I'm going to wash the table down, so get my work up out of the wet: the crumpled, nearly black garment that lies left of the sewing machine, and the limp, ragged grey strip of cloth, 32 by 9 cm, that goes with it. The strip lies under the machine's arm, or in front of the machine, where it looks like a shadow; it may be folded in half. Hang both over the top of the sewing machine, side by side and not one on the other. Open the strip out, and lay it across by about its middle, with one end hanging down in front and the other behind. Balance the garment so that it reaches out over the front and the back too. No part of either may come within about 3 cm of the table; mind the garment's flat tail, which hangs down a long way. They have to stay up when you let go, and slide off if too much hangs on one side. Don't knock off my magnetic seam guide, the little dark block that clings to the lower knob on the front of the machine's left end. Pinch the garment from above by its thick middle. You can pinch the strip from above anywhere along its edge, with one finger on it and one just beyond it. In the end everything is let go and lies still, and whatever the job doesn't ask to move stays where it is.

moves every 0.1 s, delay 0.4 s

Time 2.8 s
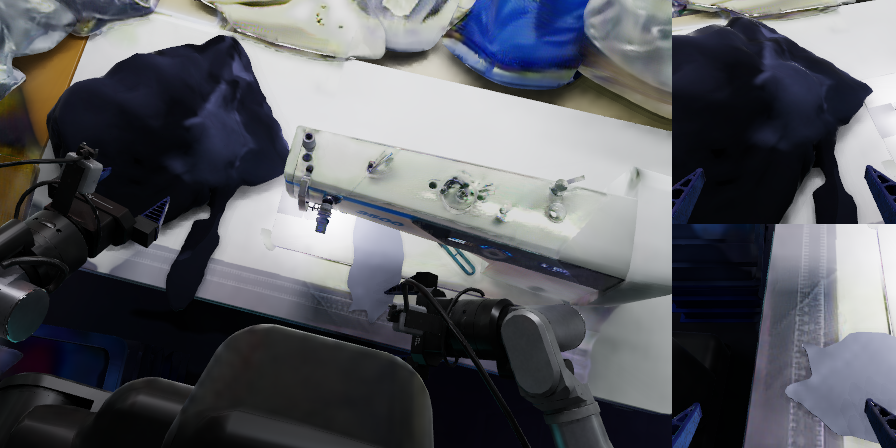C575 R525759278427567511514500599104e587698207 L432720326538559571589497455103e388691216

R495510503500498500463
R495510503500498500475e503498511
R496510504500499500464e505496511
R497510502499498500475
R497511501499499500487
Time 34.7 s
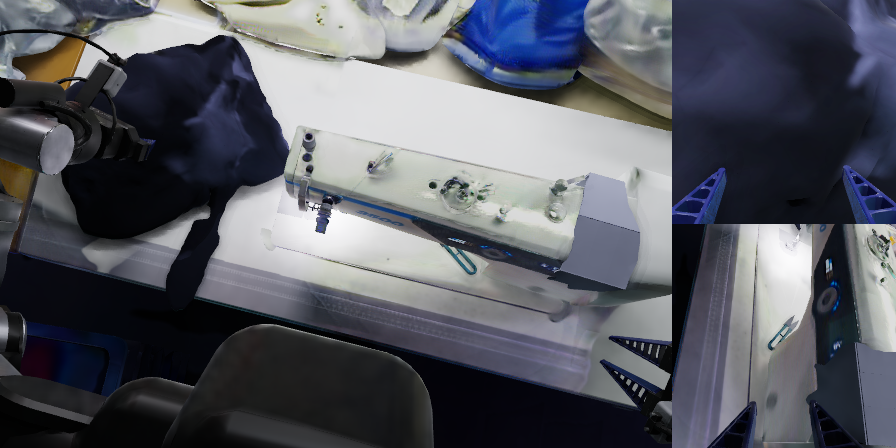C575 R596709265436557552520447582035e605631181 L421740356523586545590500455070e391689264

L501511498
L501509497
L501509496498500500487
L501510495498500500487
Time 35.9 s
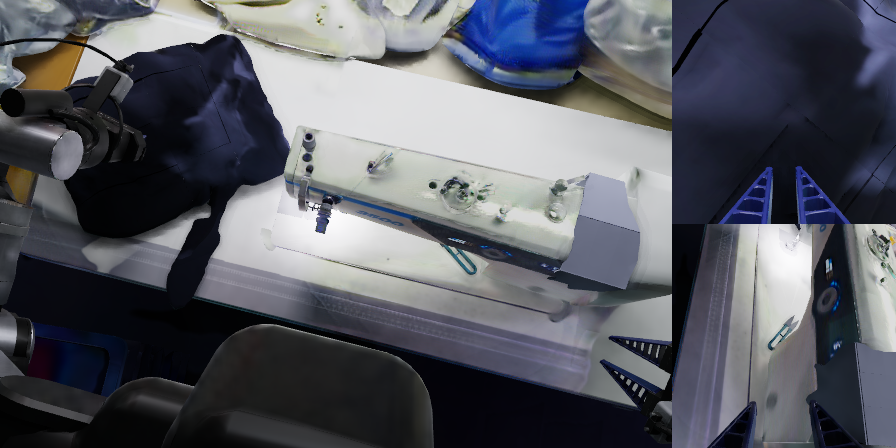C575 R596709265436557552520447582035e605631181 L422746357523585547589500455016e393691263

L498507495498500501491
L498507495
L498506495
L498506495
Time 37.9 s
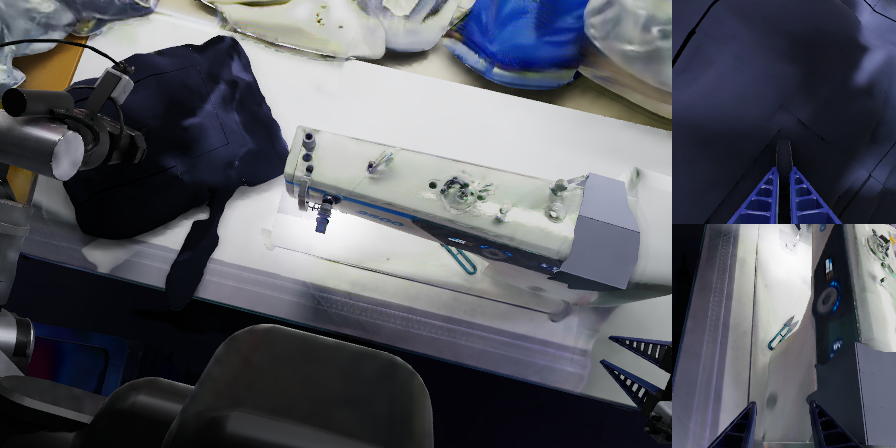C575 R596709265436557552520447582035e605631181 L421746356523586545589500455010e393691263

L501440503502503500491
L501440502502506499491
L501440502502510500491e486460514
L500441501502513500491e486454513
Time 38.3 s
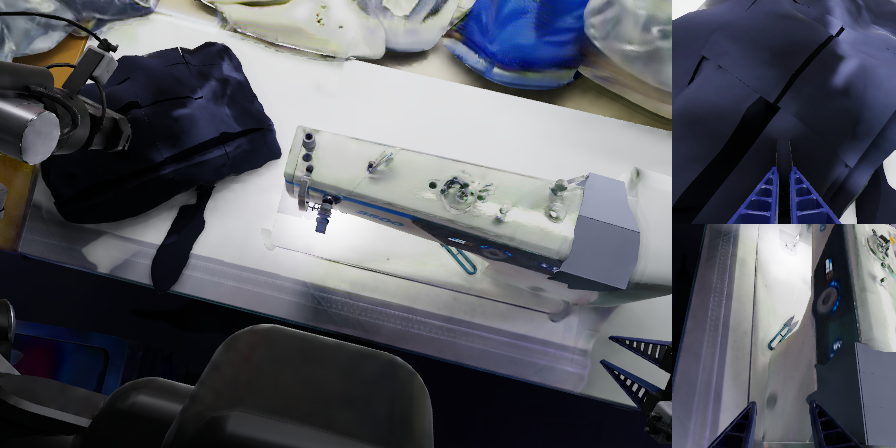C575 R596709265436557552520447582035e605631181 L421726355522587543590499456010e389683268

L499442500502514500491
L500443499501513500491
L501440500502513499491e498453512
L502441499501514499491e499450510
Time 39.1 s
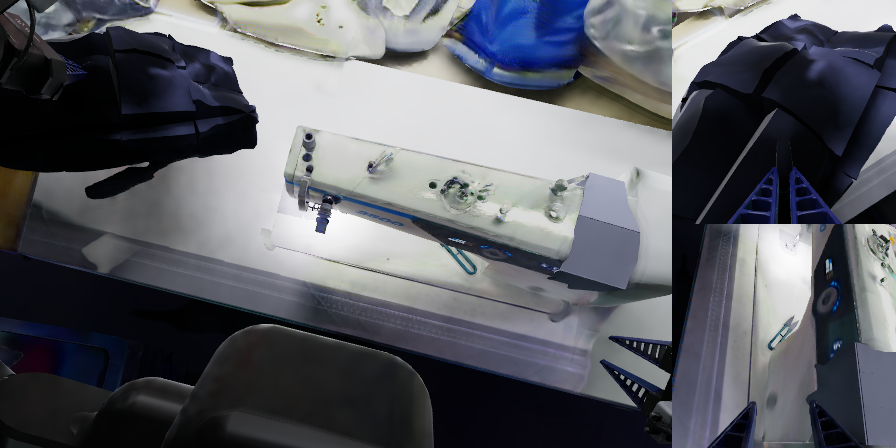C575 R596709265436557552520447582035e605631181 L422680352536587534570499429010e384653279

L521446494501510500491
L520446495502509500491
L513467497501506499491
L502487501
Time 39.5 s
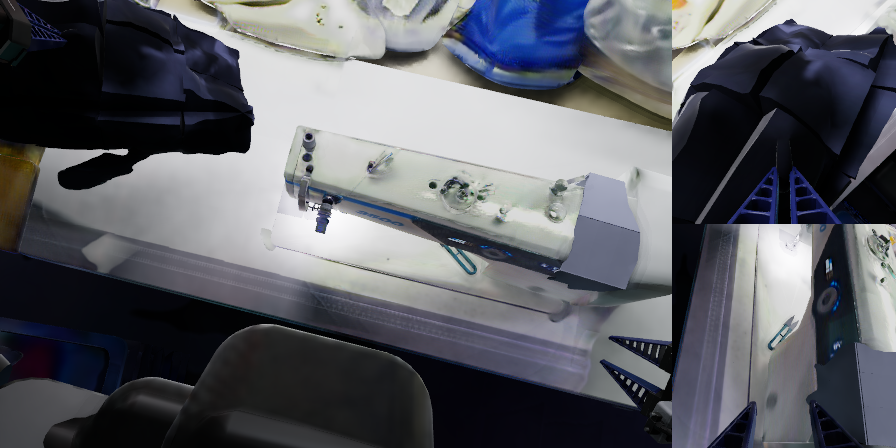C575 R596709265436557552520447582035e605631181 L426659350541587527556499417010e388636284

L499499501
L501498500
L501498500
L501498500
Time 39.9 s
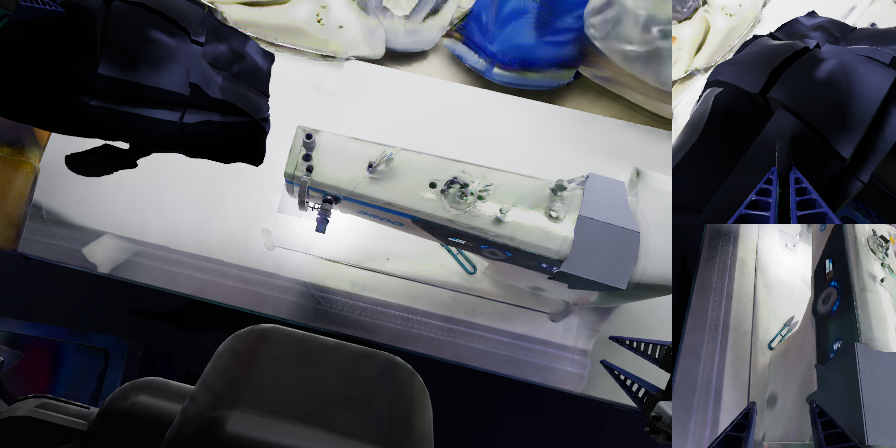C575 R596709265436557552520447582035e605631181 L432643348544587523547499412010e394620285

L501498500
L501498500
L501498500
hold
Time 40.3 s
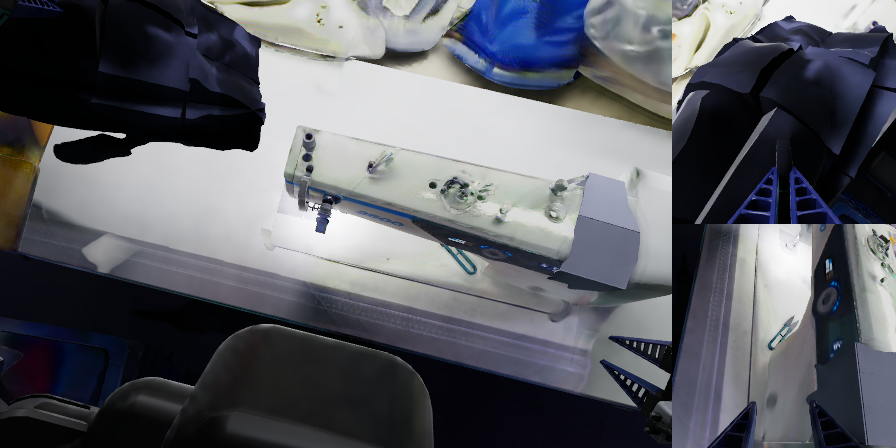C575 R596709265436557552520447582035e605631181 L432643348544587522547499412010e394620285

hold
hold
hold
hold
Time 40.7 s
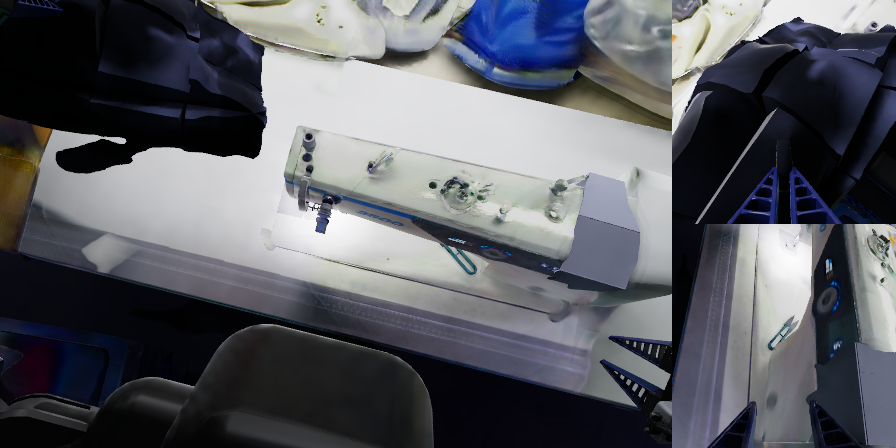C575 R596709265436557552520447582035e605631181 L432643348544587523547499412010e394620285

hold
hold
hold
hold
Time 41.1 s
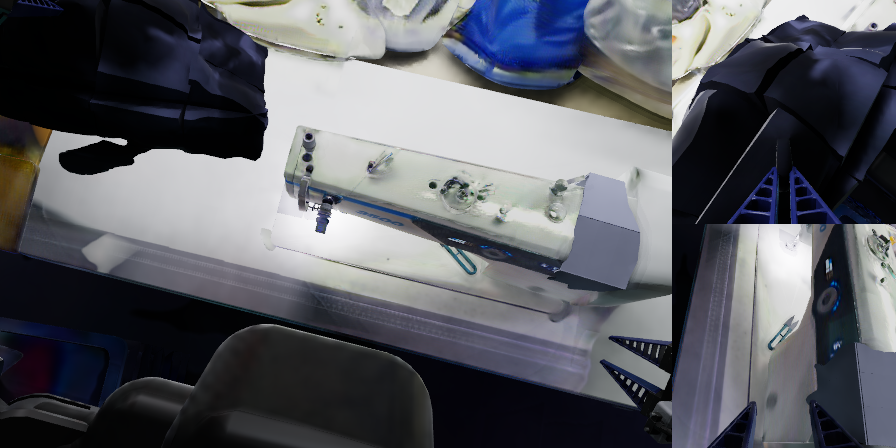C575 R596709265436557552520447582035e605631181 L432642348545587523547499412010e394620285

hold
hold
hold
hold
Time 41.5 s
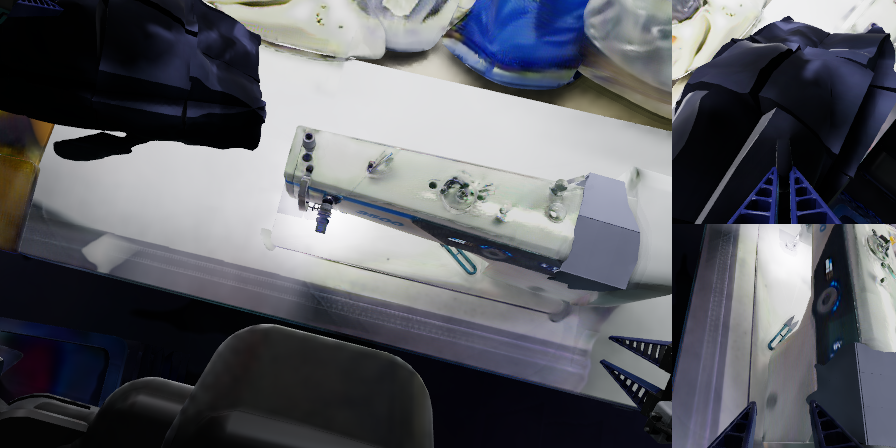C575 R596709265436557552520447582035e605631181 L432642348545587523547499412010e394620285

hold
hold
hold
hold
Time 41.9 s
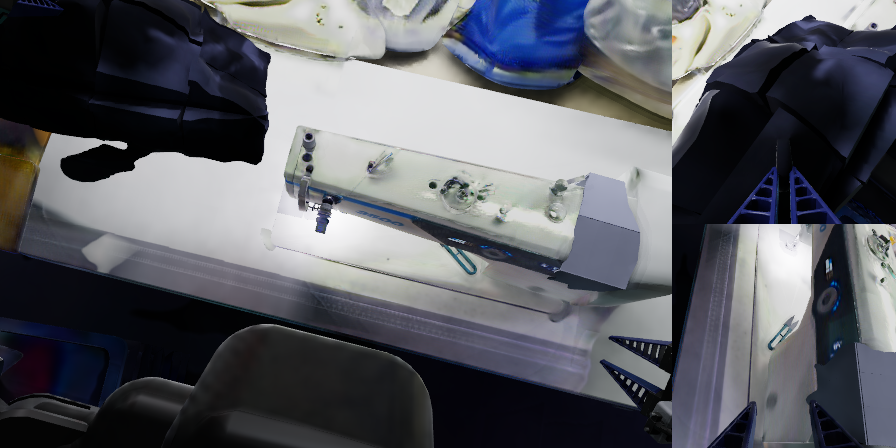C575 R596709265436557552520447582035e605631181 L432642348545587523547499412010e394620285

hold
hold
hold
hold
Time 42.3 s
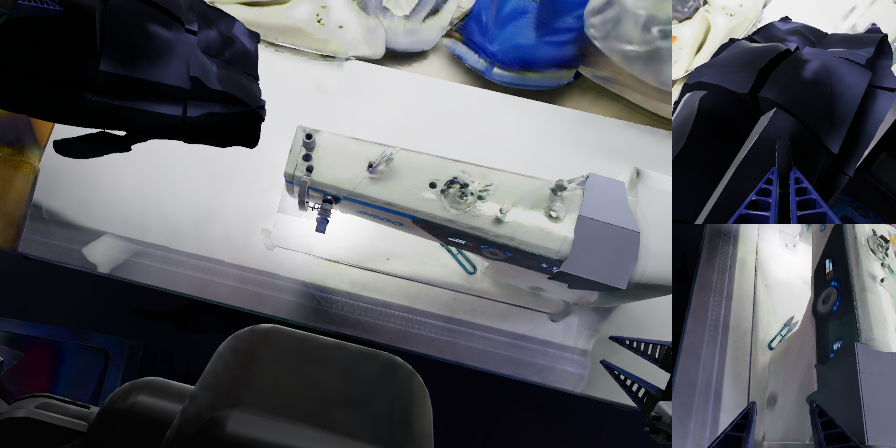C575 R596709265436557552520447582035e605631181 L432642348545587523547499412010e394620285

hold
hold
hold
hold
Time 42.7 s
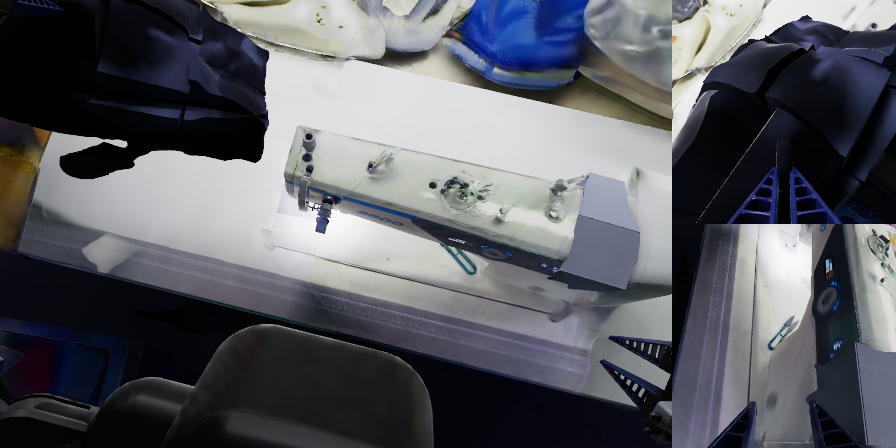C575 R596709265436557552520447582035e605631181 L432642348545587523547499412010e394620285

hold
hold
hold
hold
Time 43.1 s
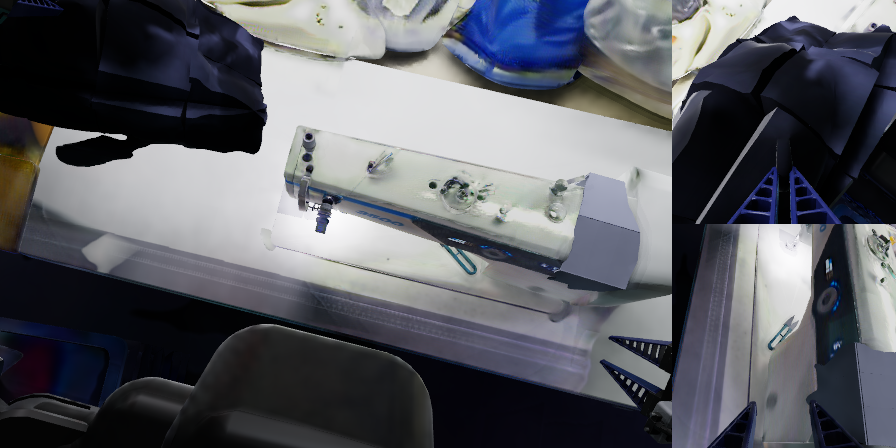C575 R596709265436557552520447582035e605631181 L432642348545587523547499412010e394620285

hold
hold
hold
hold
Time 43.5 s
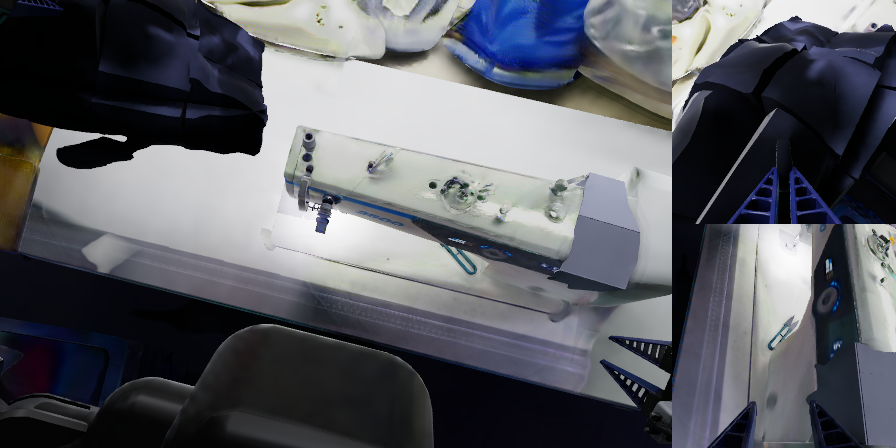C575 R596709265436557552520447582035e605631181 L432642348545587523547499412010e394620284

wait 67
L513499492
L526497485
L531497482
L519499488
L520499488e497493494
L526498485e498491494
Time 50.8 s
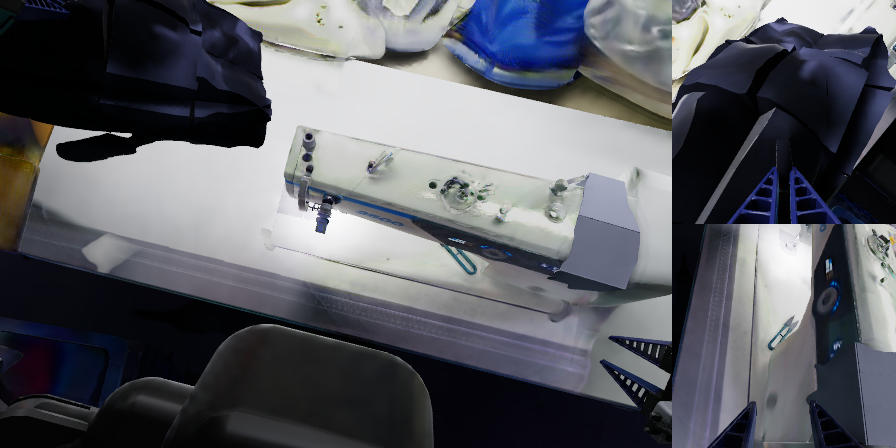C575 R596709265436557552520447582035e605631181 L436642346545587523548499412009e394620284

L530497483501501501491
L519499489
L521499489
L528498487
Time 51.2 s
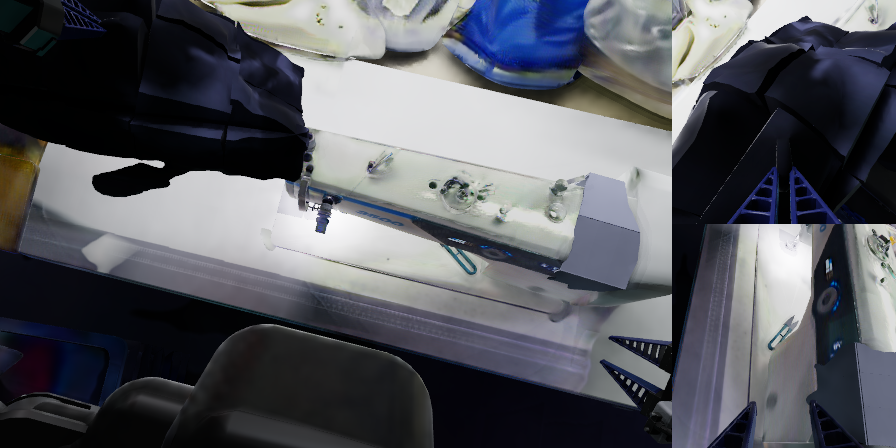C575 R596709265436557552520447582035e605631181 L446641340545586523547499412009e393619282

L534497485500502500491
L521498490
L522499491e506491499
L529499490e509489501
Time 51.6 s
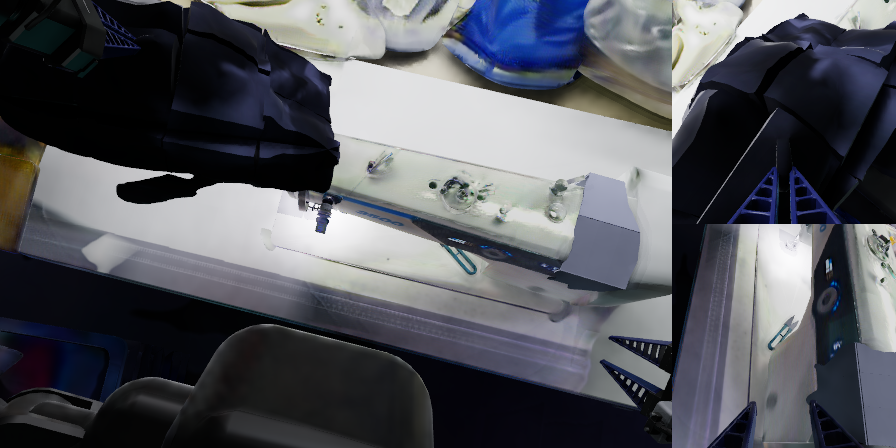C575 R596709265436557552520447582035e605631181 L456640335544587523547499412009e394617282

L533499488
L521500492
L522501494
L529501493
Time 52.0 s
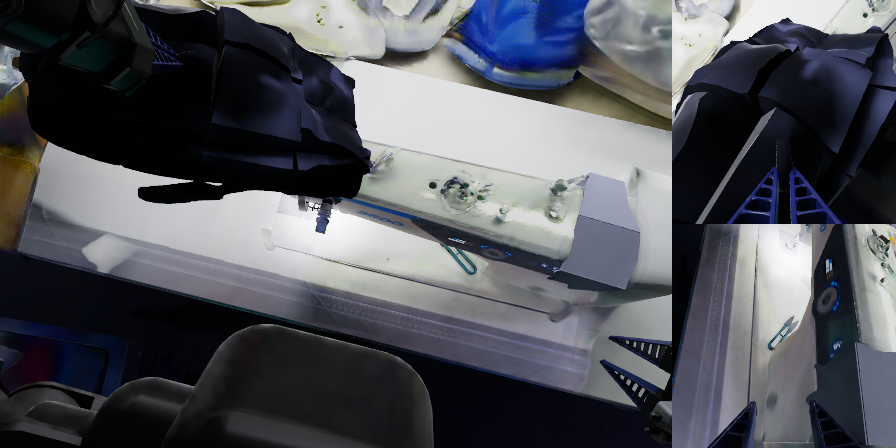C575 R596709265436557552520447582035e605631181 L467639330545587522546499411009e397615284

L535501490
L522500495
L522501495
L529501493
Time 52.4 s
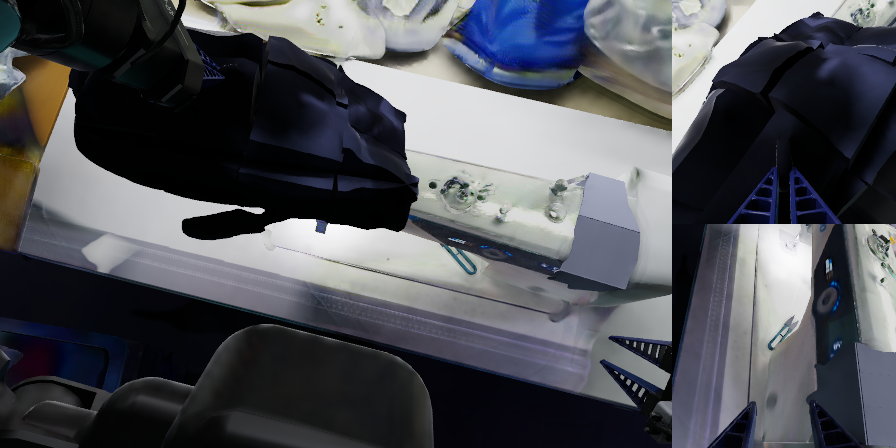C575 R596709265436557552520447582035e605631181 L478639326545587522546499411009e402613286

L535500490
L522500494
L522502496
L529506495
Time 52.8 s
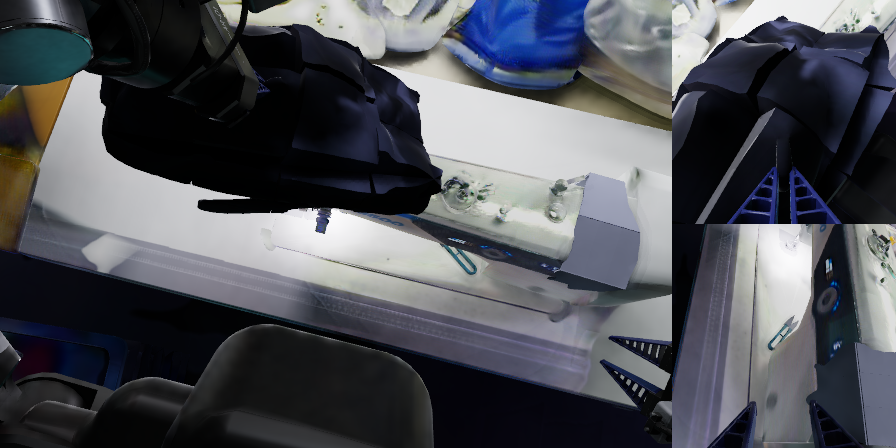C575 R596709265436557552520447582035e605631181 L490640323545587522546499411009e410611290

L535507492
L519504496e518505507
L518508497e516508508
L524515496
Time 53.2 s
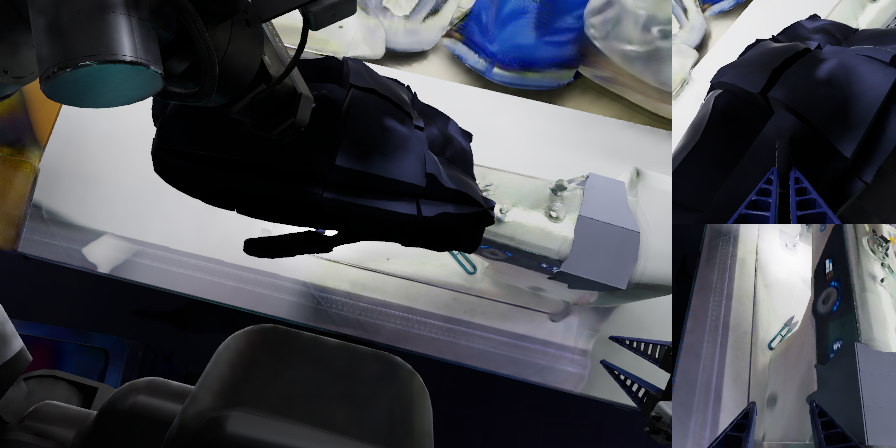C575 R596709265436557552520447582035e605631181 L501641320545587522545499411009e418610292

L530520493
L517513497
L514517497
L517525498
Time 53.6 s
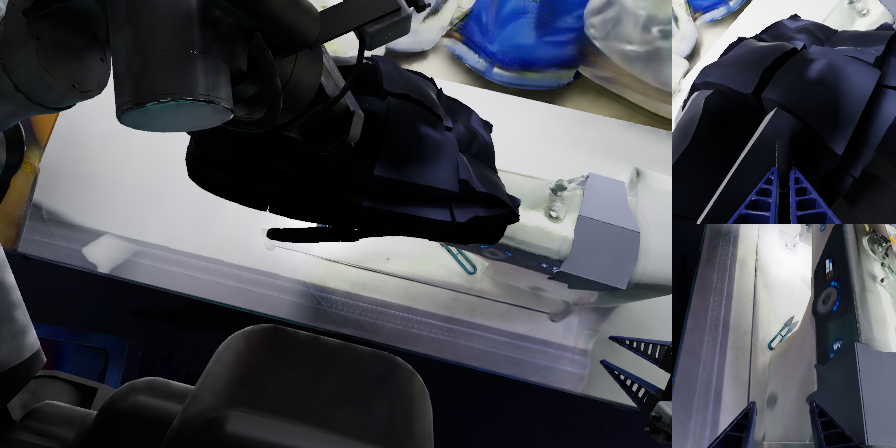C575 R596709265436557552520447582035e605631181 L512644317545587522546499411009e426611295

L516527497e513517509
L507529500e506521510
L502535500
L500529500
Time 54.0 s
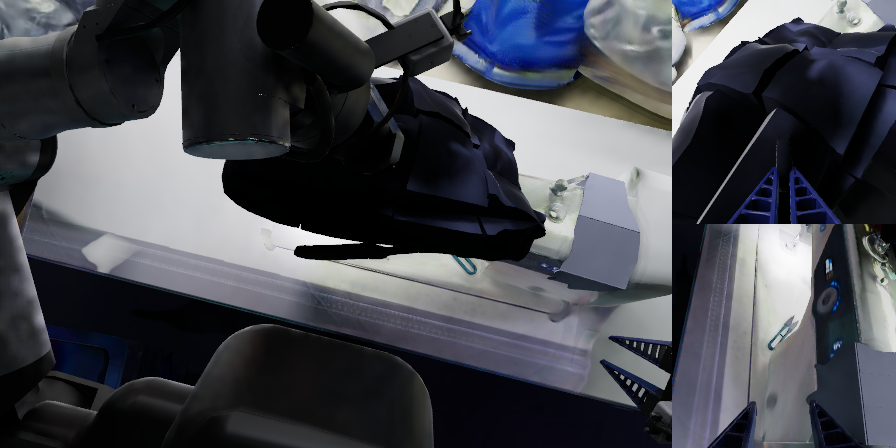C575 R596709265436557552520447582035e605631181 L521650315545586522546499411009e431613297

L498529502
L498533503
L497530502
L496524505
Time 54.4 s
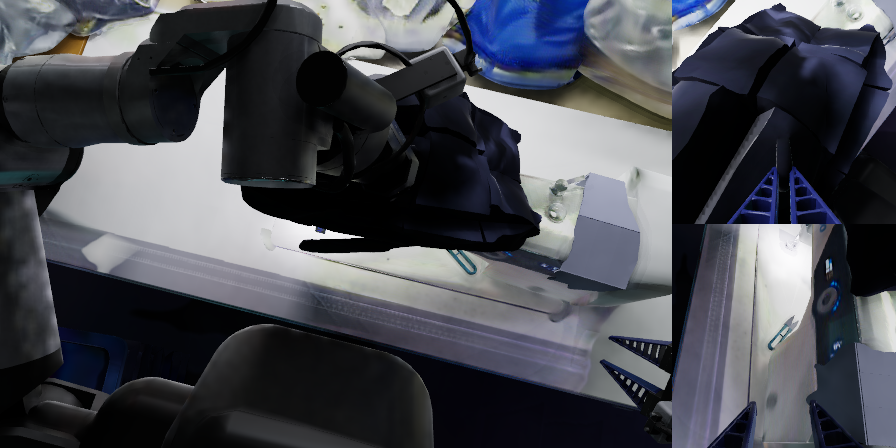C575 R596709265436557552520447582035e605631181 L524662314545586522545499411009e433620300

L494521509
L493520509
L495513505
L495510506
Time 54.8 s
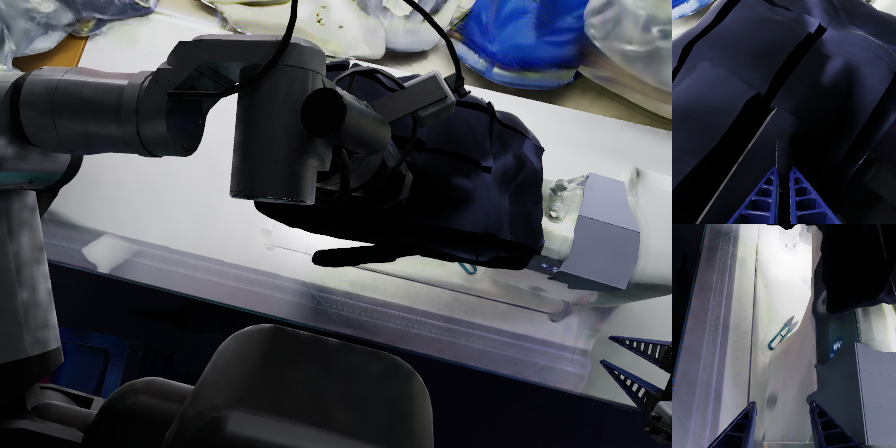C575 R596709265436557552520447582035e605631181 L524673315545586522545499411009e432625302

L495510507
L494510508
L495509507
L495508507
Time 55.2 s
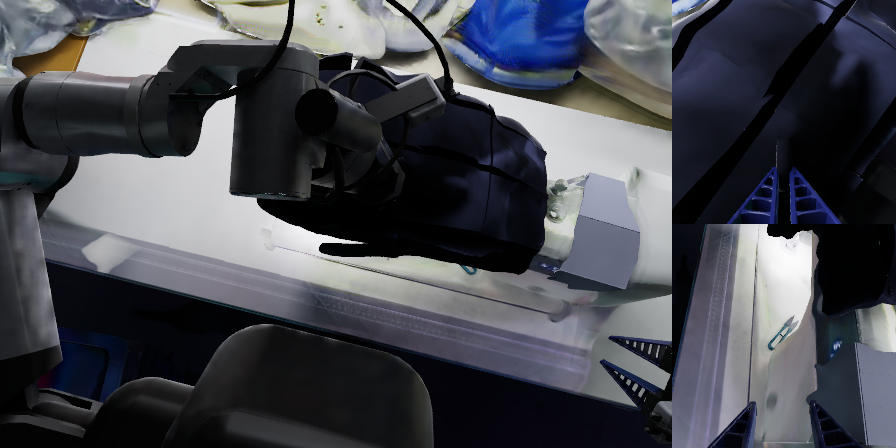C575 R596709265436557552520447582035e605631181 L523678318546586522545499411009e430628302

L495508506
L494508507
L494509507
L494508507
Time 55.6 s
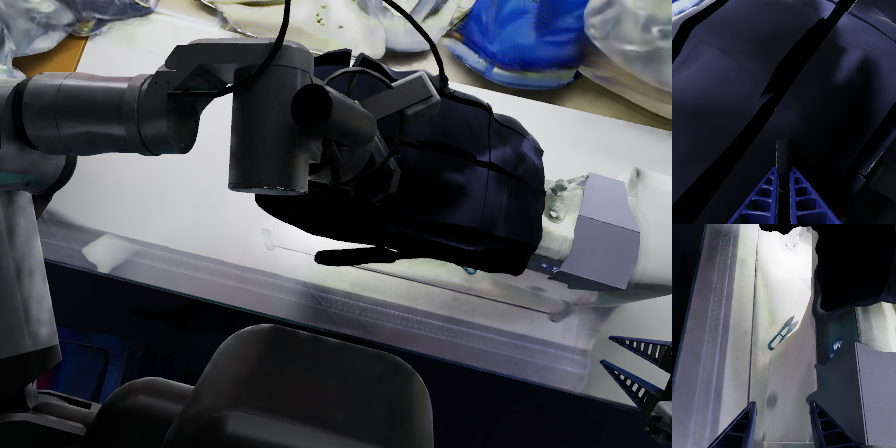C575 R596709265436557552520447582035e605631181 L522680319546586522545499411009e429629302

L494507506
L495506505
L495506504
L495506504
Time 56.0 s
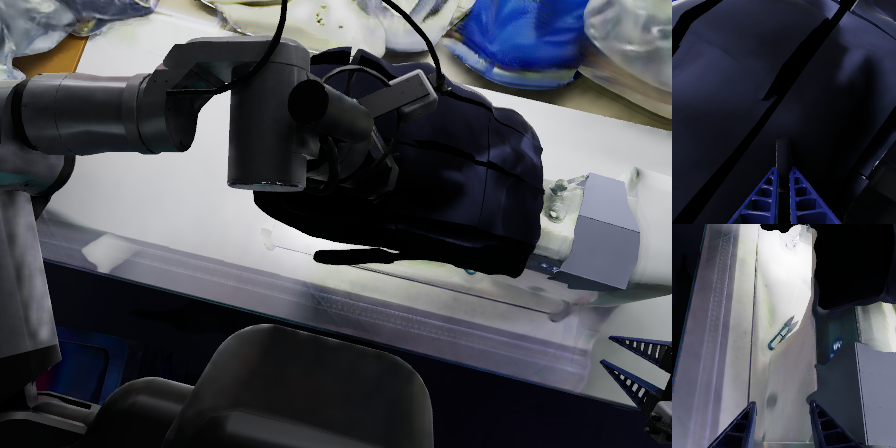C575 R596709265436557552520447582035e605631181 L522681320546586522544499410009e428630303

L495506504
L496505503
L496505503
L496505503
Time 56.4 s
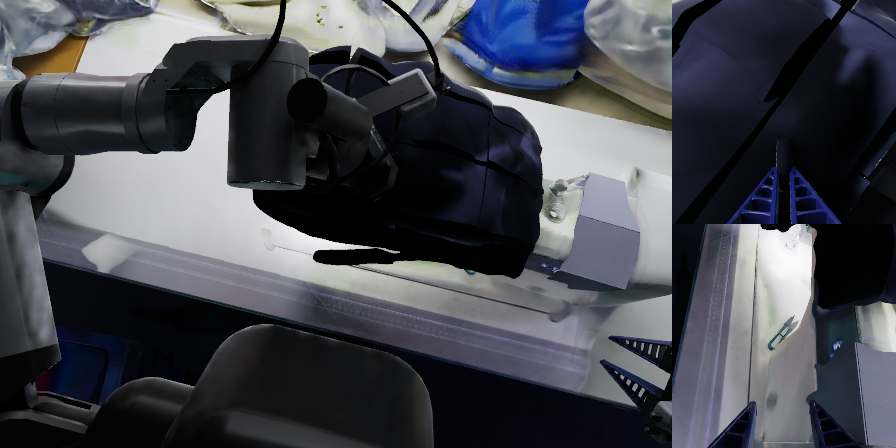C575 R596709265436557552520447582035e605631181 L522681321546586522545499410009e428630303

L496504503
L496504503
L496505502
L496505502
L496504502
L496504502
L496504502
L497504502
L497504501
L497504501
L497503501
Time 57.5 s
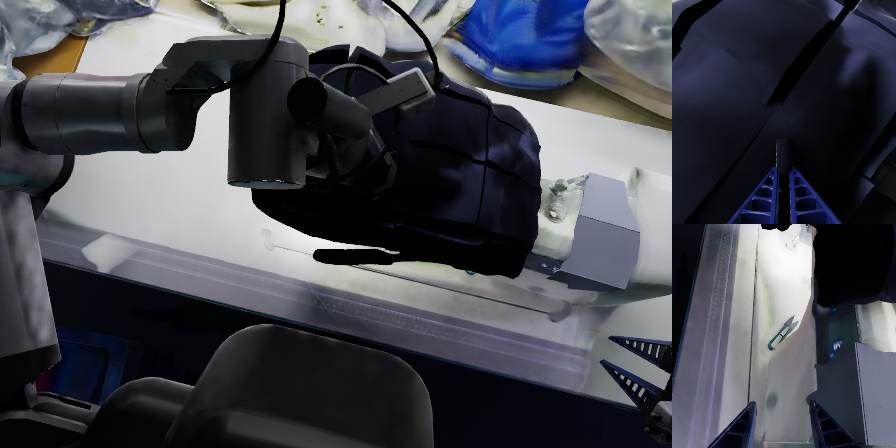C575 R596709265436557552520447582035e605631181 L522682321546586522545499411009e428630303

L497503501
L497504501
L497504501
L497503501
L497503501
L497504501500500501533
L497504501500500501533
L497504501500499501525
L495504501500499502508
L495504500
L495504500
L496504500
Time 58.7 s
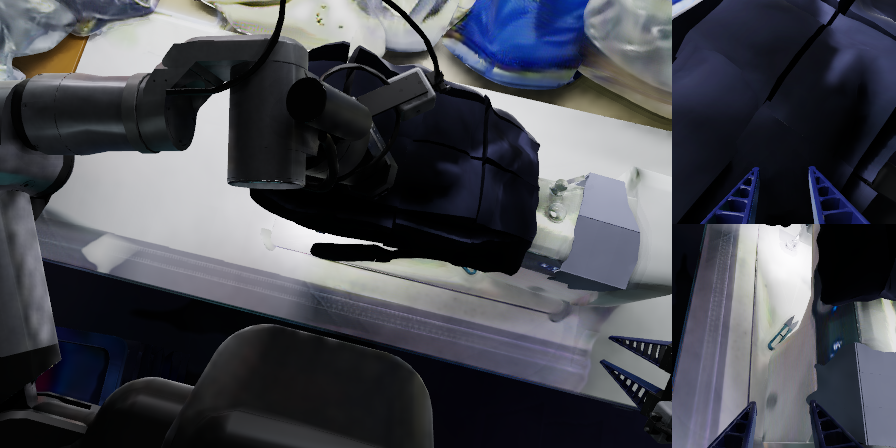C575 R596709265436557552520447582035e605631181 L522682321547586522545499410033e428630303

L491487499
L486470497
L483461496
L484459493
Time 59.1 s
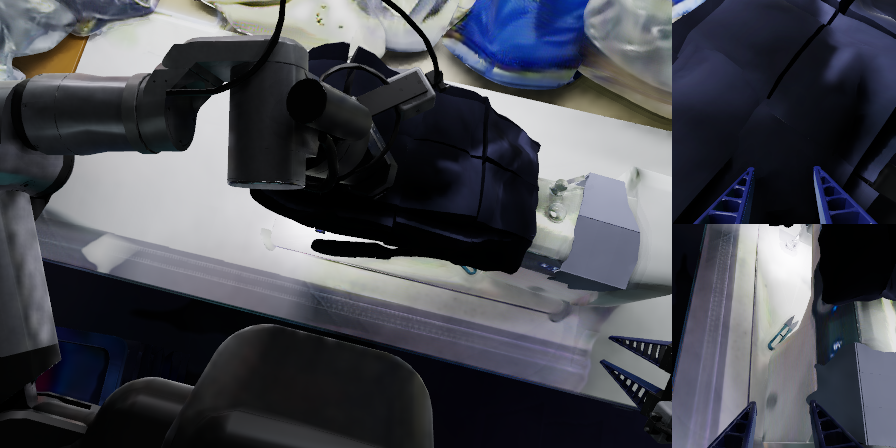C575 R596709265436557552520447582035e605631181 L522682322546586523545499411039e427630302

L481461492
L481461491
L490476495
L499491498e500501500
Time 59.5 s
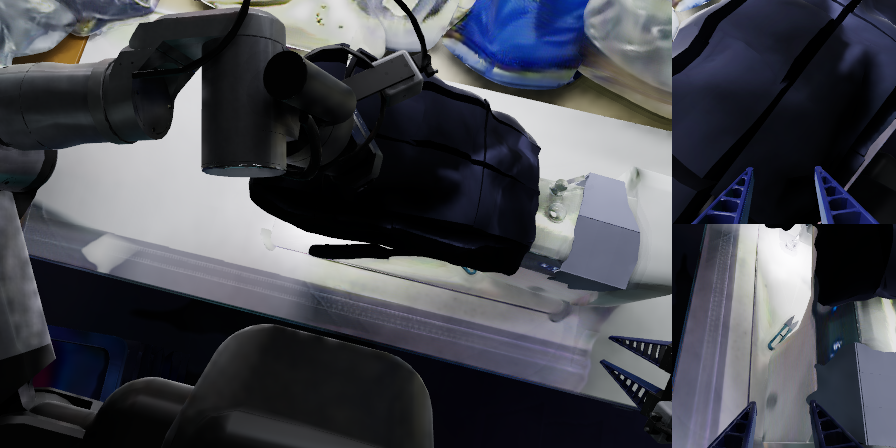C575 R596709265436557552520447582035e605631181 L515671321544587522546500411041e425625301

L501499498
L502500498
L502499498
L501499498
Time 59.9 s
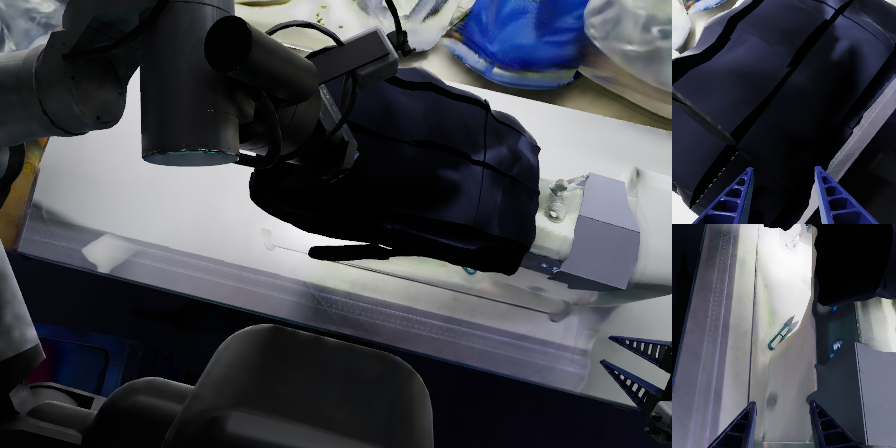C575 R596709265436557552520447582035e605631181 L509659319544587523546500411041e420620298

L501499498
hold
hold
hold
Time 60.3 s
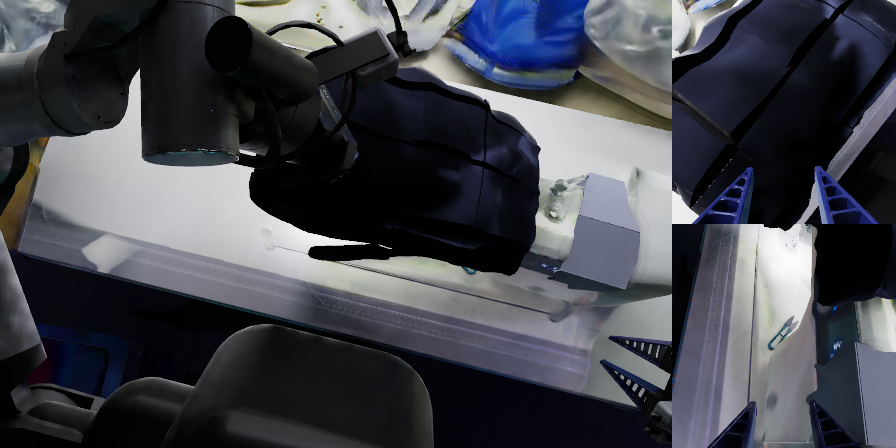C575 R596709265436557552520447582035e605631181 L509659318544587523546500411041e421621298

hold
hold
hold
hold
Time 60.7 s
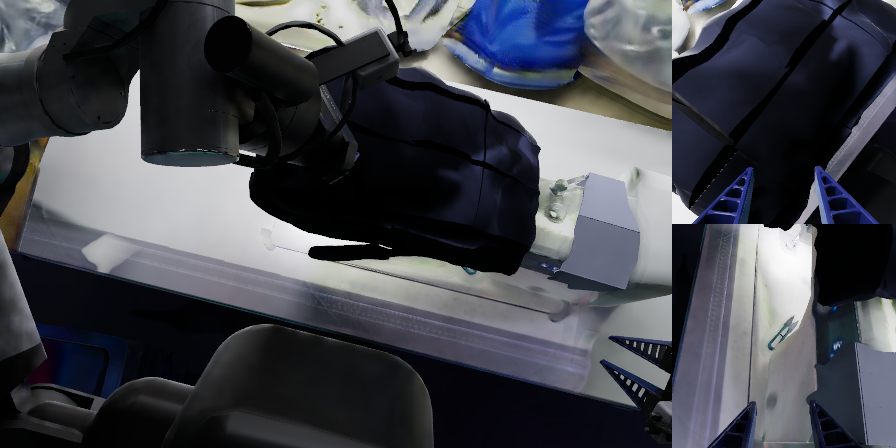C575 R596709265436557552520447582035e605631181 L509659318545587523546500411041e421621298

hold
hold
hold
hold
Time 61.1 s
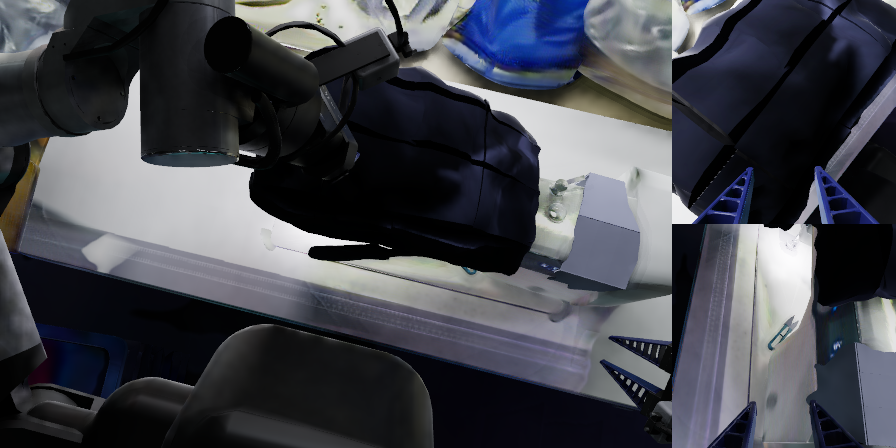C575 R596709265436557552520447582035e605631181 L509659318545587523546500411041e421621298

hold
hold
hold
hold
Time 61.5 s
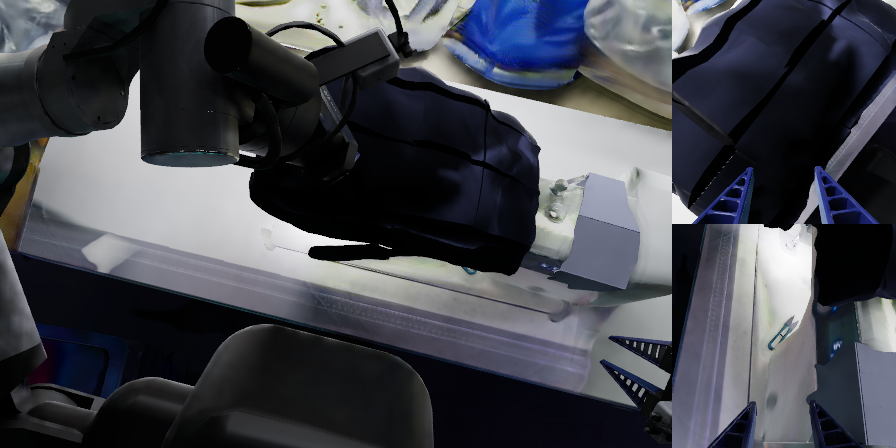C575 R596709265436557552520447582035e605631181 L509659318545587523546500411041e421621298

done
